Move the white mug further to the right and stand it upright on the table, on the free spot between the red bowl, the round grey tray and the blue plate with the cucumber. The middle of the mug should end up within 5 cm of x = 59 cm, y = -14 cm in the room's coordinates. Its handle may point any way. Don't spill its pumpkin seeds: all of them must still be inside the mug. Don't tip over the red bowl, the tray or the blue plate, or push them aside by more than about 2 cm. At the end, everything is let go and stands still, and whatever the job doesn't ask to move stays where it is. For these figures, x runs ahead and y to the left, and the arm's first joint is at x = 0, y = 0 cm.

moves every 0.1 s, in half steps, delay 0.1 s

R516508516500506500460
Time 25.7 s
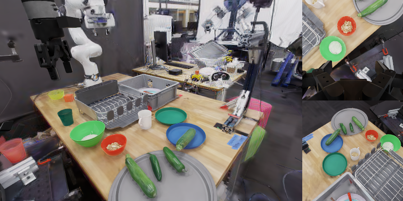C526 R425538369502600499506499400085

R533514534500512500460
R558528560499520502460
R570534573499524502473
R586546589497530501489
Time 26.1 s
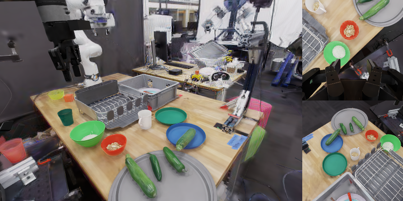C526 R432541376502600499497499400049

R592552595497534501500
R597560599497536501500
R595562598499536502500
R593566598499536502500
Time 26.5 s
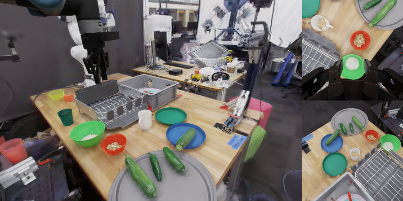C526 R449550393501600498476498403043

R591570597499536502500
R588578594499536502500
R587582591499534502500
R582590587499534502500
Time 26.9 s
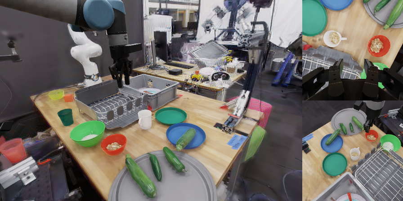C526 R466562411500600498455498411043

R581596585497536503500
R571610577497536503500
R568616572499536504500
R551612556499524502500
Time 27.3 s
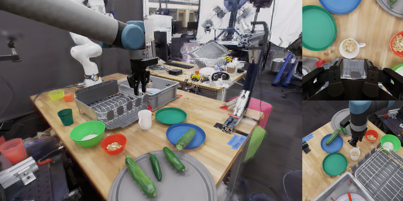C526 R480580426498600497436496423043

R540602543499514502500
R521578524
R514562515
R504532508
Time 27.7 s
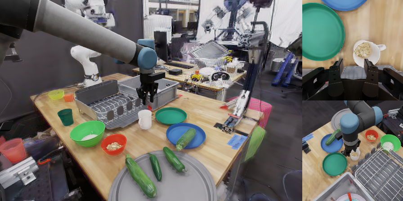C526 R488597433497600497429496429043

R501518504
R497504501
R496506499
R496506499
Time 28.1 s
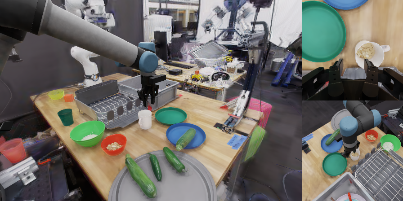C526 R488599434497600497429496429043

R496506499
R498504499
R498504499
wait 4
R498518493
R496536486
R496558486
R499566491
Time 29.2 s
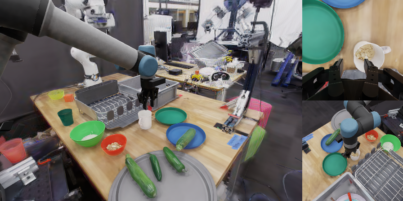C526 R487604433497600497429495429043

R499558496
R501544496
R501524496501500498460
R503512499501500498460
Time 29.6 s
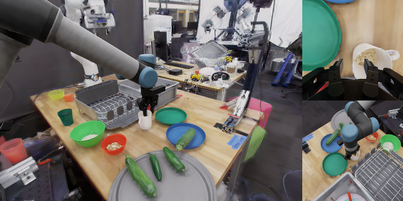C526 R487613432497600497429495429042

R503502499501500498460
R503498499500500500473
R503498499500500500490
hold
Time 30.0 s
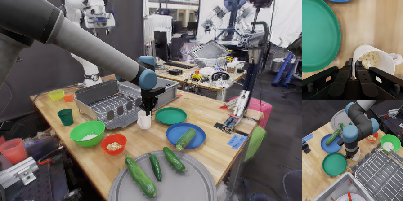C526 R487614432497600497429496429005

hold
R503498499
R503484497
R503470497
R506448489
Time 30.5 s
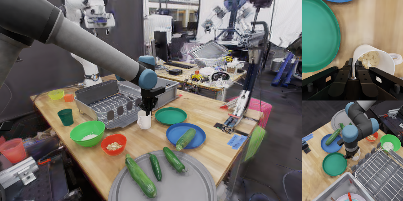C526 R487613432497600497429496429005

R508436484
R509450486
R506474496
R504490501
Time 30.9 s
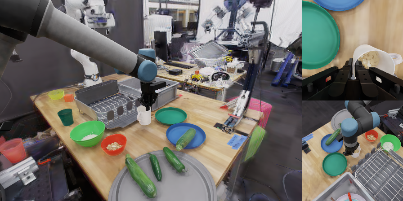C526 R487606429496600497429495429005

R504492501
R504492501
R504492501
R502494501
R502494501
R502496501
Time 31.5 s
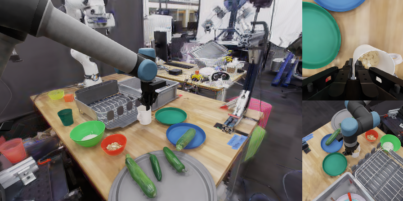C526 R488605430497600497429496429005

hold
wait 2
R507498479
R514496460
R527494429
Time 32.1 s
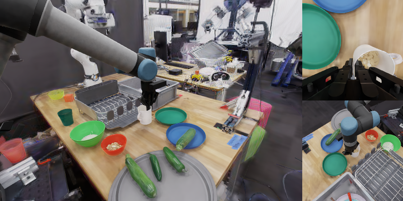C526 R489604428497600497429496429005

R532496414
R539500393
R539506387
R535518398
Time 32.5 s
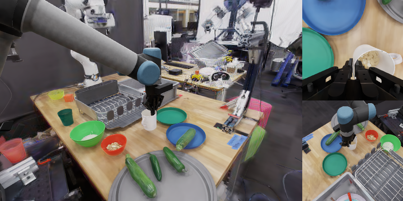C526 R495603412497600497429496429005

R527528416
R515540450
R506546470
R499544491
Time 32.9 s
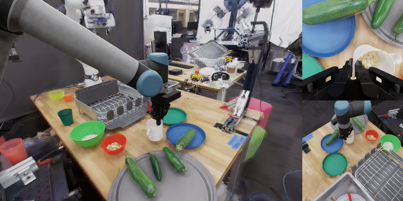C526 R501608398498600497429497429005

R496538494
R494530498
R494526498
R494518498
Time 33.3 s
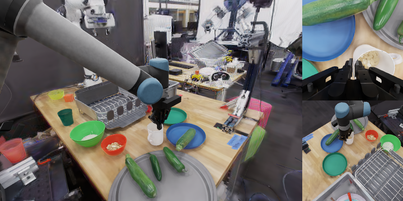C526 R501612398498600498429497429005

R492516497
R492512497
R494512498
R494510498
R494510498
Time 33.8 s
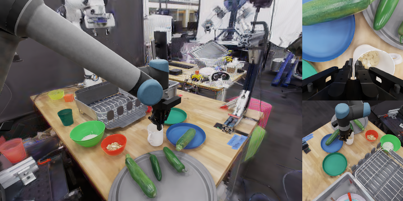C526 R501613397498600497429497429005

R496508499
R498506499
hold
hold
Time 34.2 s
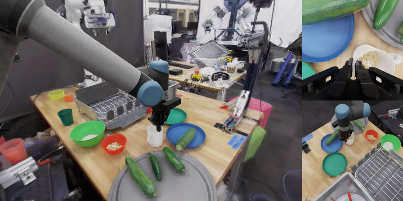C526 R500614397497600497429496429005

hold
R500500500500500500538
R500500500500500500538
R500492500500500500538
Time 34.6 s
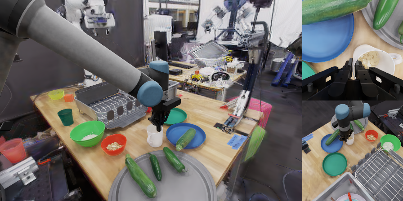C526 R500614397497600497429496429011

R500484500500500500526
R500456500500500500513
R502428501
R504398501501500498540
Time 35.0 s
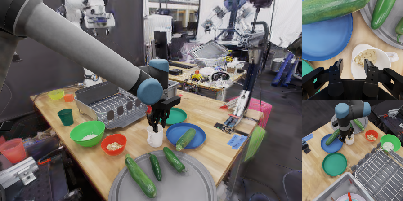C526 R500611397496600497429495429043

R506386502501500498540
R506400502501500498540
R505420504501500498529
R505454504501500498516
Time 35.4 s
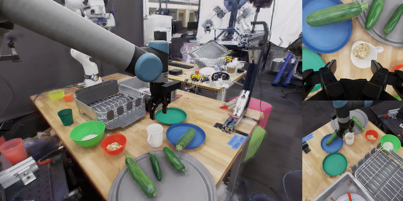C526 R500594397496600497429495429075

R506472502
R504488501
R504488501
R503490503
R503490503
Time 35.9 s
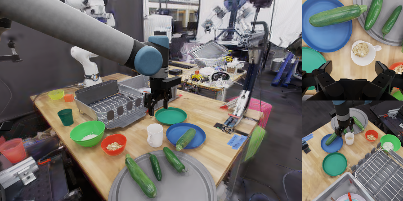C526 R500591397496600497429495429085

R502492501
R502494501
hold
hold
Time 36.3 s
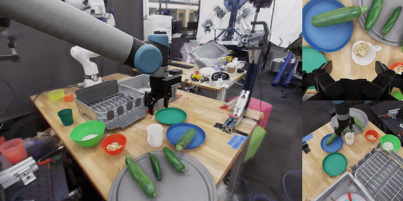C526 R500590397497600497429496429085

hold
hold
hold
hold
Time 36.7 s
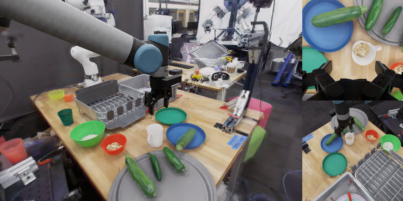C526 R500590397497600497429496429085

hold
hold
hold
hold
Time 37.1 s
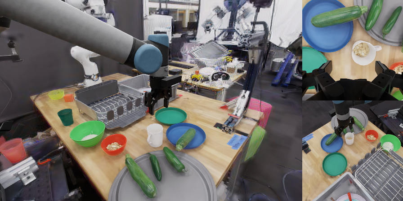C526 R500590397497600497429496429085

hold
hold
hold
hold
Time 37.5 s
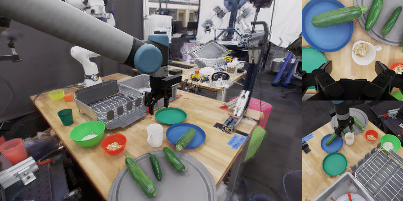C526 R500590397497600497429496429085

done
